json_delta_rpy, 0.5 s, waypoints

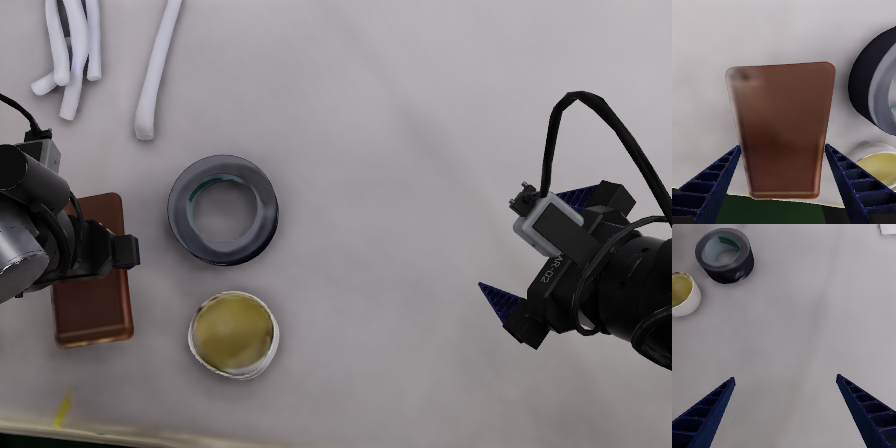R 321 -175 150, 35 51 -78, 82 -57 0, 103. L 297 271 73, 4 -4 -100, 15 -99 5, 87. Camera 191 0 1003, 17 0 -99, 2 -100 0

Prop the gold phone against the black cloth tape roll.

{"right": {"position": {"x": 0.2, "y": 0.1, "z": 0.2}}, "left": {"position": {"x": 25.7, "y": -58.6, "z": 53.6}, "rotation": {"roll": -10.6, "pitch": -7.3, "yaw": 13.1}, "grip": 0.68}}
